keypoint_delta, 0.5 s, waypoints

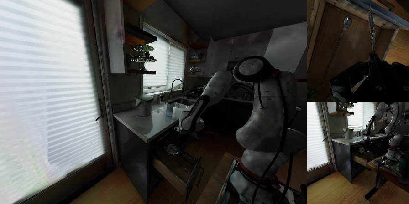R 242 589 541, -7 96 -26, -38 -26 -89, 5. Camera 469, 1 29 96, 100 -3 0

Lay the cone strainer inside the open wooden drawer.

R493599502492498497496500506
